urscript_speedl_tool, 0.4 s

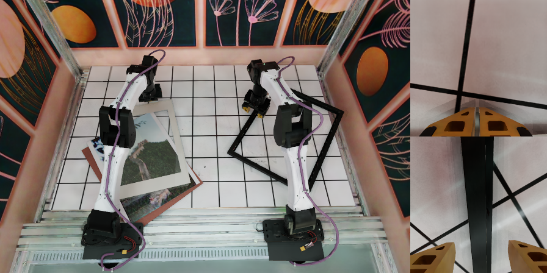R 208 910 640, 0 100 -2, 85 -1 -53, 42. L -233 935 731, -6 96 29, 99 1 17, 0. Camera 948, 0 87 50, 100 0 0

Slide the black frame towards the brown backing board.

speedl(in_tool([0.001, -0.001, 0.026, 0.01, 0.01, 0.00]), a=5) # right
rq_move(140) # right
speedl(in_tool([-0.009, 0.000, 0.000, 0.02, -0.04, -0.01]), a=5) # left
rq_move(255) # left
